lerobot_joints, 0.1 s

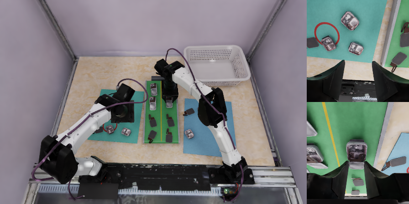R joints 35 139 129 -73 6 34, 386 -29 55, 14 0 -99, 0 -100 0, 33. L joints -29 76 59 -54 -11 -29, 234 192 119, 37 1 -93, 3 -100 0, 55. Camera -157 25 954, 51 3 -86, 1 -100 -3
{"right_j1.pos": 35.4, "right_j2.pos": 139.2, "right_j3.pos": 129.4, "right_j4.pos": -72.8, "right_j5.pos": 5.6, "right_j6.pos": 34.4, "right_grip.pos": 38, "left_j1.pos": -29.1, "left_j2.pos": 75.5, "left_j3.pos": 59.3, "left_j4.pos": -54.4, "left_j5.pos": -11.3, "left_j6.pos": -29.4, "left_grip.pos": 63}

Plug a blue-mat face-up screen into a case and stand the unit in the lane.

{"right_j1.pos": 35.4, "right_j2.pos": 138.7, "right_j3.pos": 129.2, "right_j4.pos": -72.8, "right_j5.pos": 5.6, "right_j6.pos": 34.2, "right_grip.pos": 20, "left_j1.pos": -29.1, "left_j2.pos": 75.5, "left_j3.pos": 59.3, "left_j4.pos": -54.4, "left_j5.pos": -11.3, "left_j6.pos": -29.4, "left_grip.pos": 63}
